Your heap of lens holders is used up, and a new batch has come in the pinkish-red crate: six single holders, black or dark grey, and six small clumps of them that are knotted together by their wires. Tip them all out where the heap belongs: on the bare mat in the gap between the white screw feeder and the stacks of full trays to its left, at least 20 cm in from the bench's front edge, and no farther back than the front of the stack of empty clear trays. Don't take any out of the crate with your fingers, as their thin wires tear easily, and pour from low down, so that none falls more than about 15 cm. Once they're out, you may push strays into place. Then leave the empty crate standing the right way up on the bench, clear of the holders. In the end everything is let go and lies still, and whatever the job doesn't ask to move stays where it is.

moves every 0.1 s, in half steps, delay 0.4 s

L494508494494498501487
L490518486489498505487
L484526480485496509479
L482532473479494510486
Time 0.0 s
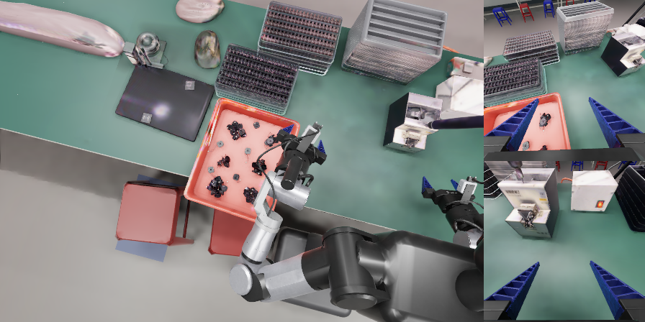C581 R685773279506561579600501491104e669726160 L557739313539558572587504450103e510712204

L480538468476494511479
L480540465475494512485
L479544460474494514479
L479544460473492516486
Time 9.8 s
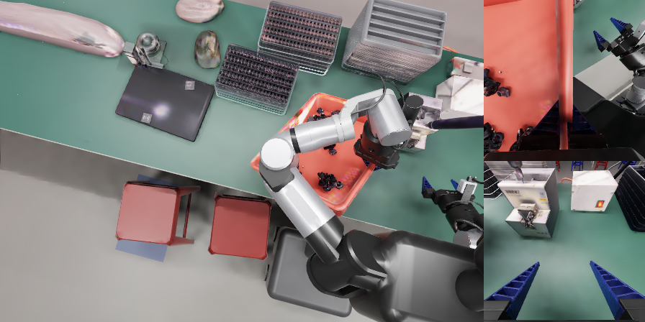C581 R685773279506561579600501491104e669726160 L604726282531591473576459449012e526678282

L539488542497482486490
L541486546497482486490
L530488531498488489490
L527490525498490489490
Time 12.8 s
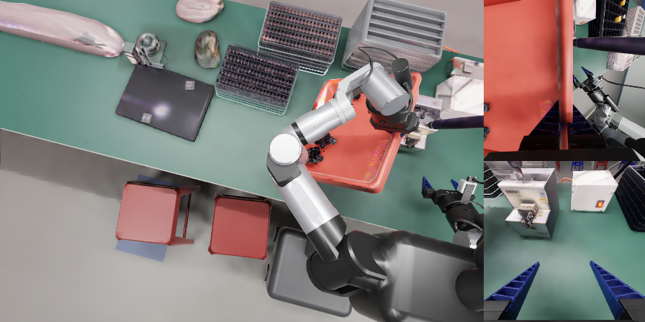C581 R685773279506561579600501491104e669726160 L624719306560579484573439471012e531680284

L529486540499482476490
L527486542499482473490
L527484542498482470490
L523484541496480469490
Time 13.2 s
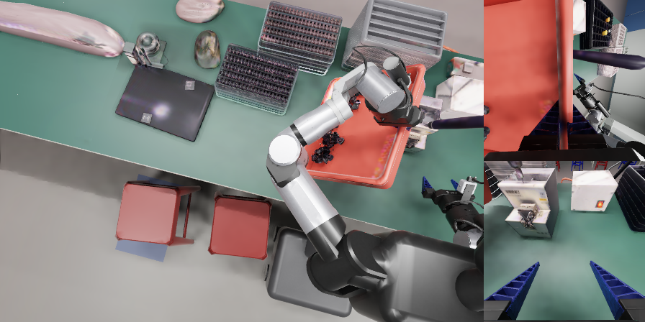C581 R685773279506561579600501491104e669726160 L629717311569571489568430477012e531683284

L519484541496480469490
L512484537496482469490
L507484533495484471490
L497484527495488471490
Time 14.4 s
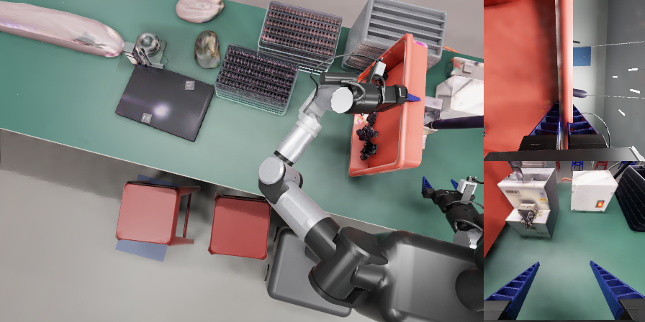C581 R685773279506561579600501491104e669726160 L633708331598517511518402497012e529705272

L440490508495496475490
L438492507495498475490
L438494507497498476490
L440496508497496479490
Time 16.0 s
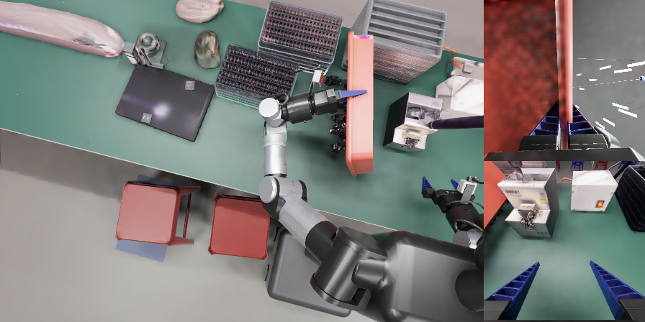C581 R685773279506561579600501491104e669726160 L594706336592465519464407503012e532716263

L492496497499500494490
L491496496
L491498496501500496490
L492498497
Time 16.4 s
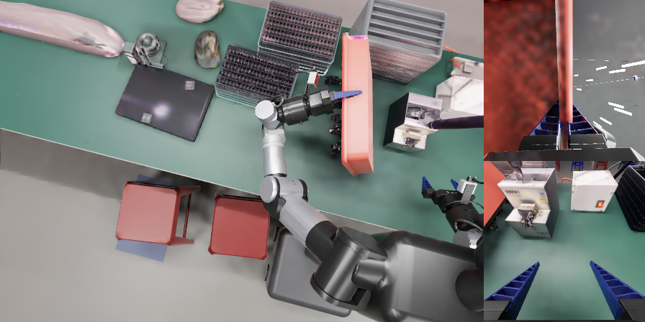C581 R685773279506561579600501491104e669726160 L591707336590462520461408503012e532717263

L497496498
L499494497
L499494497
L499494497
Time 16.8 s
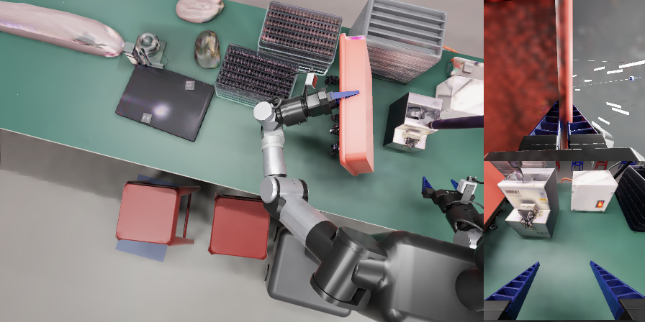C581 R685773279506561579600501491104e669726160 L589707336589460521459409503012e533717263

L499494497
L499496497
hold
hold
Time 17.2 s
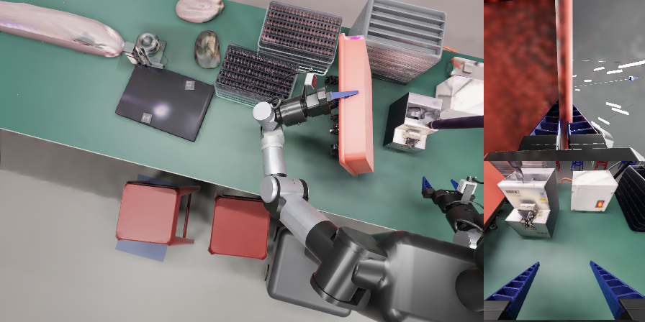C581 R685773279506561579600501491104e669726160 L589707336589460521459409503012e533717263

hold
hold
hold
hold
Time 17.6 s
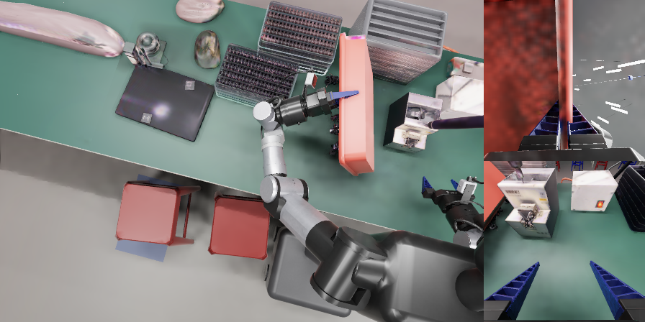C581 R685773279506561579600501491104e669726160 L589706336589459521458409503012e532717263

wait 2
L500484493
L500468486
L501456484502502504490
L504450483503502509490
L507446483503502517490
L512446479503504521490
L515448477504504527490
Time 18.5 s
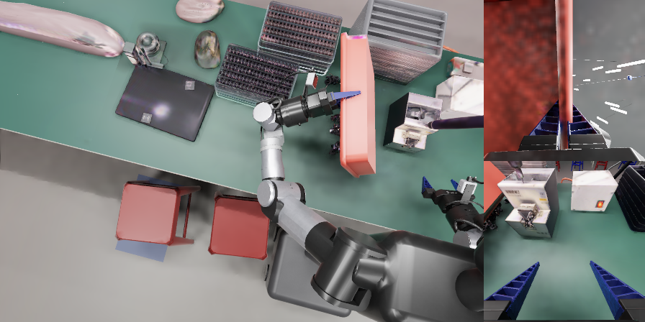C581 R685773279506561579600501491104e669726160 L589702334589460520458409504012e530717260

L518452476505502529490
L516460475505502532490
L516468472506504535490
L513478473506504535490
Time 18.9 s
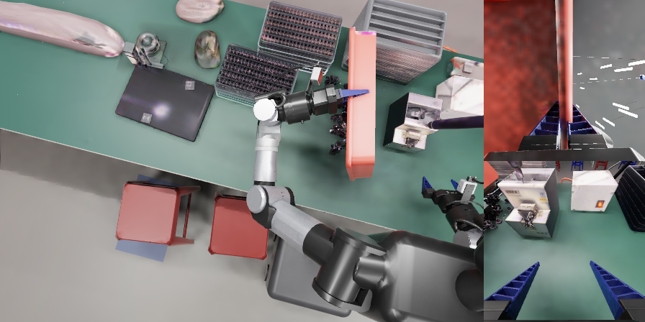C581 R685773279506561579600501491104e669726160 L591690330595474517473404504012e520713256

L511484472507504536490
L507492471507502536490
L504494472507502536490
L500500471506502535490
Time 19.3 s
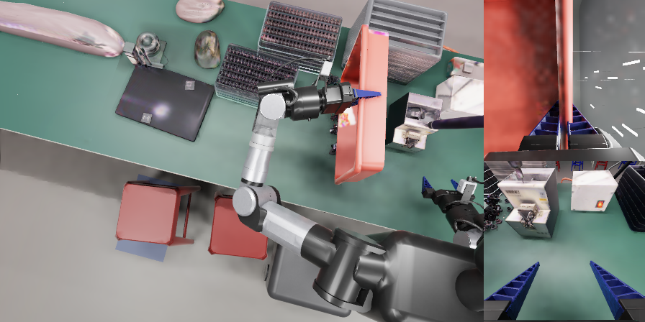C581 R685773279506561579600501491104e669726160 L594683324599494514494400502012e511703256

L495502471507502536490e479444498
L492508468507502536490
L489508469509502534490
L485514468509502534490
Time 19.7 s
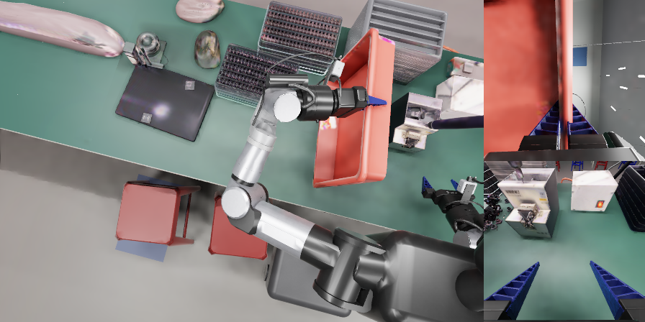C581 R685773279506561579600501491104e669726160 L595682317597523511523403497012e503688256

L480518468509502534490
L475524469506504535490
L472528470505506537490
L468532472503508535490
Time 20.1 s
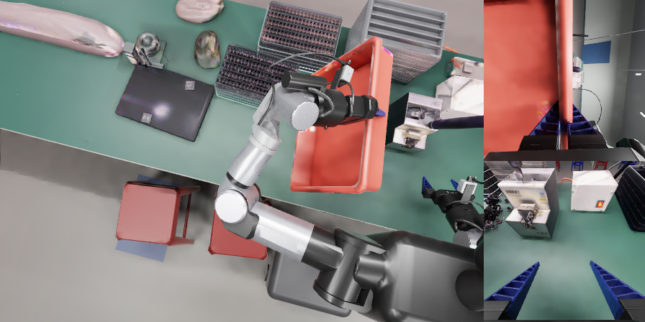C581 R685773279506561579600501491104e669726160 L593684309588547510548412492012e499677255

L464534471501508534490
L460540474501506534490
L457544474501506534490
L454546475500506533490
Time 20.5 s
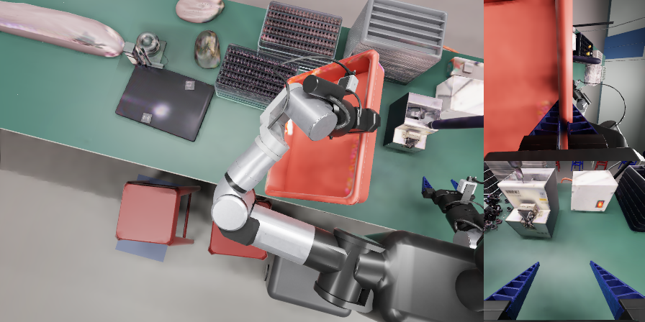C581 R685773279506561579600501491104e669726160 L587690301573568507568428487012e497666253

L453548476499506531490
L472532489500504519490
L472532491501502517490
L461544486503502524490
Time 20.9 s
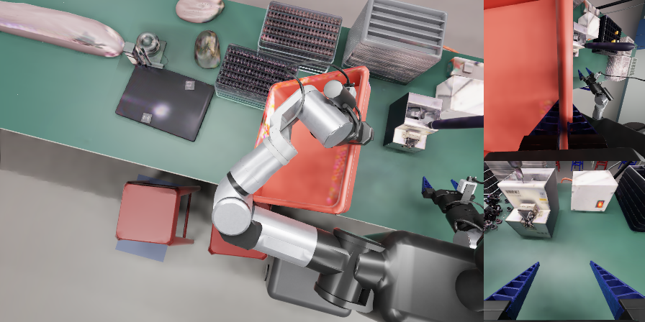C581 R685773279506561579600501491104e669726160 L580697295557582504581444484012e497660252

L467538488502500518490
L471538490502500516490
L463550490504500519490
L469544489503500517490
